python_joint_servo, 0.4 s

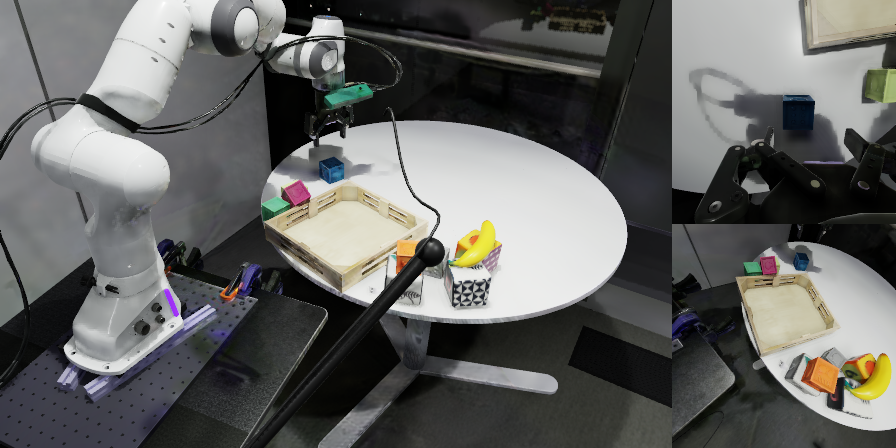R joints -5 46 0 -81 0 128 -65, 728 -68 123, 0 -1 -100, -86 51 -1, 88. Camera -550 -676 829, 74 34 -57, 42 -91 0
arm.servo_j([-0.088, 0.808, -0.003, -1.414, 0.004, 2.233, -1.130])
arm.gripper.move(0.088)

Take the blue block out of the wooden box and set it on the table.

arm.servo_j([-0.094, 0.801, 0.002, -1.424, 0.003, 2.231, -1.129])
